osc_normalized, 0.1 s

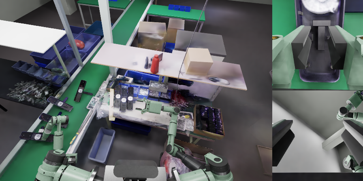R 523 -4 298, 4 99 16, -70 14 -70, 58. L 334 770 60, -4 57 -82, 100 7 0, 20. Camera -108 5 1244, 63 0 -77, 2 -100 2

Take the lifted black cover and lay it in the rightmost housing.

[0.000, 0.000, 0.000, 0.000, 0.000, 0.000, -0.58, 0.002, -0.030, 0.117, -0.007, 0.012, 0.005, -0.57]
